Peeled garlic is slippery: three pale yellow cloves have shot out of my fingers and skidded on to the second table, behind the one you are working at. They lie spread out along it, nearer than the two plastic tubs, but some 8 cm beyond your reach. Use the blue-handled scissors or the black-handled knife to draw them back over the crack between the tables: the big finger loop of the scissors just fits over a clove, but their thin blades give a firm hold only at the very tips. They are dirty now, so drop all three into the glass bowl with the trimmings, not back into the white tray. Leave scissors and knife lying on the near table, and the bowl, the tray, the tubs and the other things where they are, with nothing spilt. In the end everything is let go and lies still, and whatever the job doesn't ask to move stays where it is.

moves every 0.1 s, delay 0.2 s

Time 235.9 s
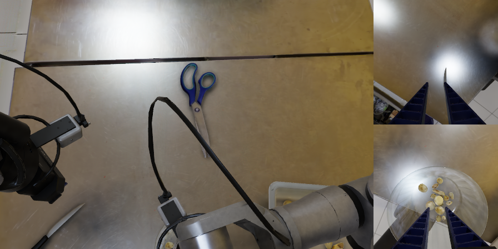C567 R506708268489598518586500552030e573639275 L443685299519597517566500425031e384611244

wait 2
R500493500
R500485500
R499468502
R500456502e498459513
R505455507e507452510
R511460512
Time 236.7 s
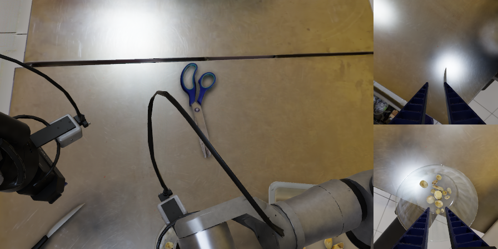C567 R507700267490598516586500551030e573635277 L443685299519597517566500425031e384611244

R520470514
R525477516e534471489
R524484513e532473487
R521487512
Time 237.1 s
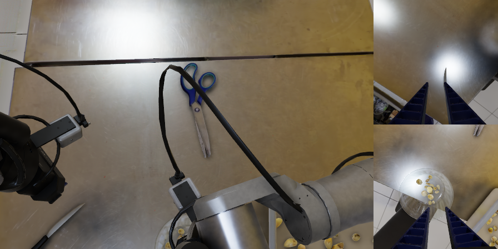C567 R513686272489598517585500552030e580620278 L443685299519597517566500425031e384611244

R514492508
R508495505
R503498501
hold
